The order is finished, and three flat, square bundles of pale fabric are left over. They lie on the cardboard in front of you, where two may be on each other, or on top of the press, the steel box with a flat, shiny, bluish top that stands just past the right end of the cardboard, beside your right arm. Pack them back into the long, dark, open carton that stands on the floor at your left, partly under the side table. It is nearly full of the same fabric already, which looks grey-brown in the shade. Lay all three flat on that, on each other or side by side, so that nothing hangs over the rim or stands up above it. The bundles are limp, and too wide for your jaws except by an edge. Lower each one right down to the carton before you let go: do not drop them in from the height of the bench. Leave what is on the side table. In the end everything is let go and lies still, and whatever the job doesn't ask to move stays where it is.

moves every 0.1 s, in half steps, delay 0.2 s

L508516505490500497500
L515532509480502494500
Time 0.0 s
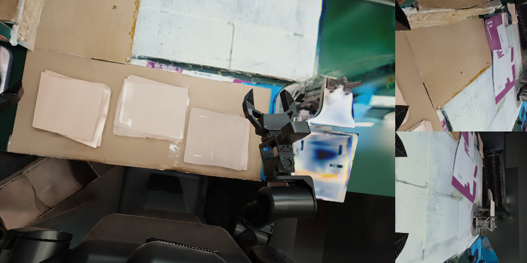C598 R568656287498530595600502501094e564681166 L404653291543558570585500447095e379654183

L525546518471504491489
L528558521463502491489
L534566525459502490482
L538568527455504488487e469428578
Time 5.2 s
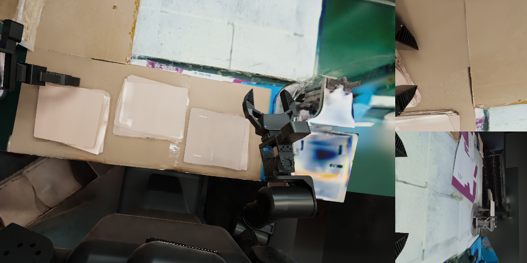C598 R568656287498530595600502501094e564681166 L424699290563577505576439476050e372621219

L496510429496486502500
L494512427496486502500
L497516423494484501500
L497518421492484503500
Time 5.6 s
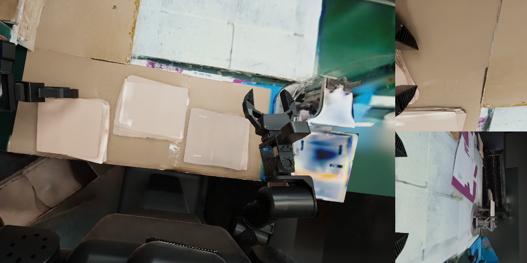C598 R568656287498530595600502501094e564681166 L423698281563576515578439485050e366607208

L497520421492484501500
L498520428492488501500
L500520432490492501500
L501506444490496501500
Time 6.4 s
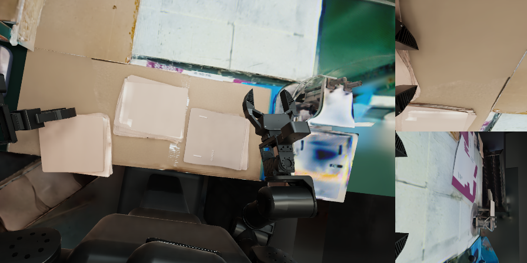C598 R568656287498530595600502501094e564681166 L421695264560577522579439499050e367585197

L457486420493500489500
L441500398489498489500
L435504390489498487500
L434506386489498487500
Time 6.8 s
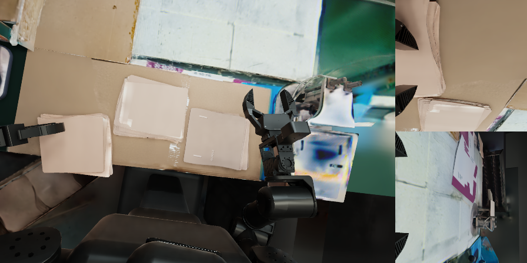C598 R568656287498530595600502501094e564681166 L413691249566573518574433501050e370577192

L432508388487496487500
L438506402489496487500
L445508415491496491500
L463506439494498495500
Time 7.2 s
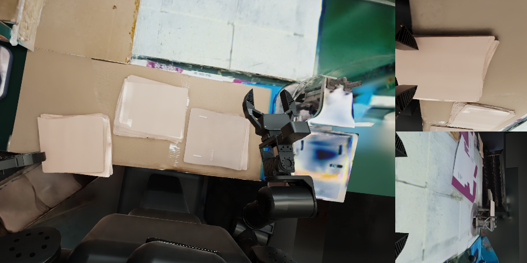C598 R568656287498530595600502501094e564681166 L400692227574566513566425507050e371573188

L476504458496498496500
L488502481
L497504494
hold
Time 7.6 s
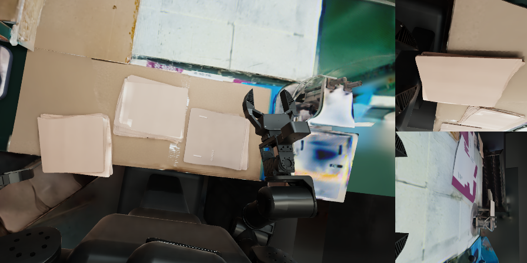C598 R568656287498530595600502501094e564681166 L394692219576564513563423509050e371574187

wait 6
L498514504501502492500
L495526508501504484500
L495538510502504480500
L497540514502504478500
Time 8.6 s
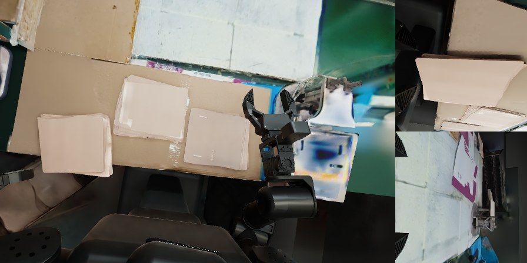C598 R568656287498530595600502501094e564681166 L395695219580559512558419508050e369580189

L511534513502504480500
L521528514503504484500
L535514511503502488500
L545506510501500492500
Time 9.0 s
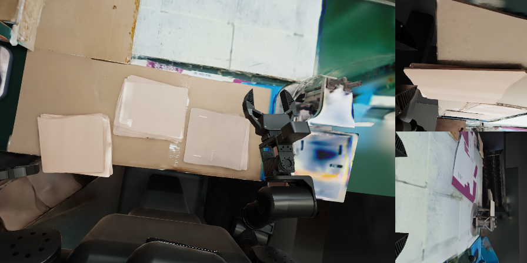C598 R568656287498530595600502501094e564681166 L397701222588546510546411505050e365592194

L541498510501500494491
L536496507501500494491
L520494506500500496475
L510492503500500496480
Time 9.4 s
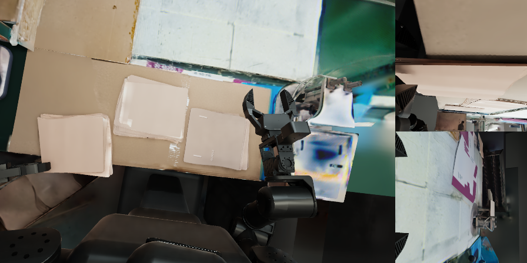C598 R568656287498530595600502501094e564681166 L405702223590542510542409505044e364595195

L500488502500500498472
L496486502500500500481
L496484502502500502479
L496486502502500502486
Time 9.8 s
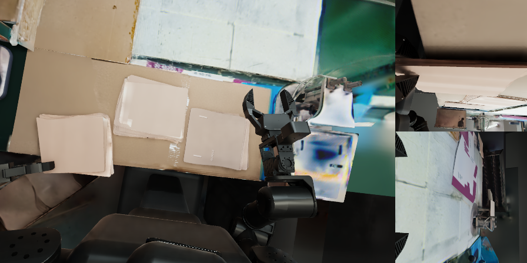C598 R568656287498530595600502501094e564681166 L405701223591541510540409505015e365594195

L496488502500500502487
L498492502500500502487
L498494502
L498496502
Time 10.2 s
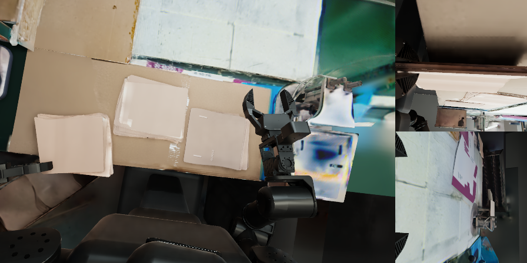C598 R568656287498530595600502501094e564681166 L405699223590542510542409505014e365592194

hold
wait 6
L498476502500498504490
L494450501499494506490
L492434501499492508490
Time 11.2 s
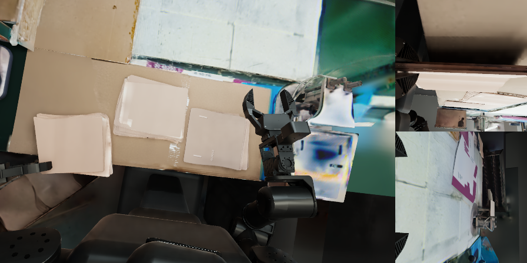C598 R568656287498530595600502501094e564681166 L405697223590543510543410505014e366588192

L494428501497494508490
L492414501497492510490
L490404499499490512490
L487404485497488516490
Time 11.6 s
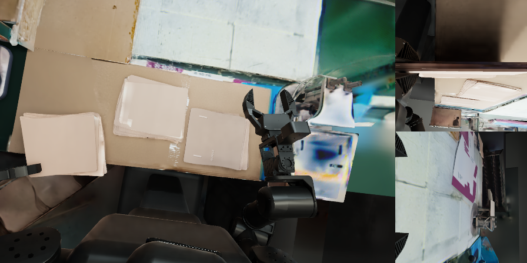C598 R568656287498530595600502501094e564681166 L403681224586549515548413509014e372573187

L486408475494488518490
L484426456494486520490
L483440444494484522490
L480460428490482523490
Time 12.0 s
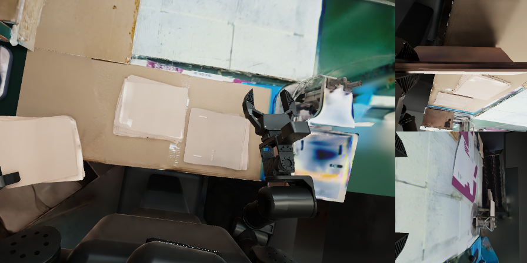C598 R568656287498530595600502501094e564681166 L399663219577561521559421516013e387555178

L477474418490480527490
L475504414489480529490
L475526416489480529490
L478546428489480529490
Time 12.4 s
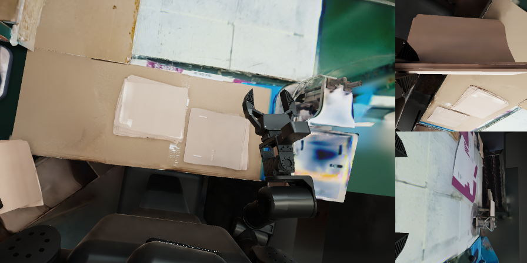C598 R568656287498530595600502501094e564681166 L394658204562575524569434529013e402544169

L478562434487480531490
L480578452487484529490
L481590466487486531490e476514494
L483606486489488529490e448528499
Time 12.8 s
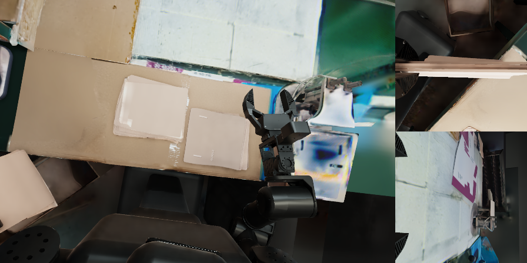C598 R568656287498530595600502501094e564681166 L386671188534591523579459546014e407544162

L482614494488490527490
L482620502488492525490
L484622505488494525490
L484618501488496523490
